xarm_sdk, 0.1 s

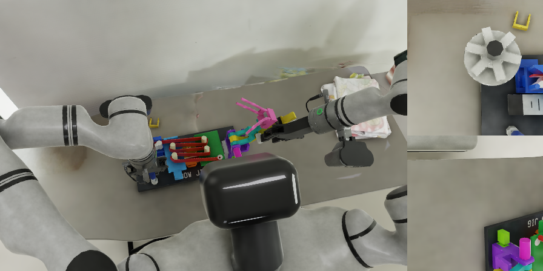R 287 -149 142, 27 48 -83, -1 87 50, 28. L 276 147 99, 18 1 -98, 2 -100 0, 22. Camera -61 85 870, 47 -9 -88, -20 -98 0
right.set_servo_cartesian([287.1, -148.9, 142.1, 149.3, 14.0, 172.5])
right.set_gripper_position(386)
left.set_servo_cartesian([276.2, 147.0, 98.6, -179.8, -10.1, 0.8])
left.set_gripper_position(307)

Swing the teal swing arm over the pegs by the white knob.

right.set_servo_cartesian([289.3, -144.5, 137.1, 149.1, 14.1, 172.6])
right.set_gripper_position(367)
left.set_servo_cartesian([276.2, 147.0, 98.4, -179.8, -10.1, 0.8])
left.set_gripper_position(312)
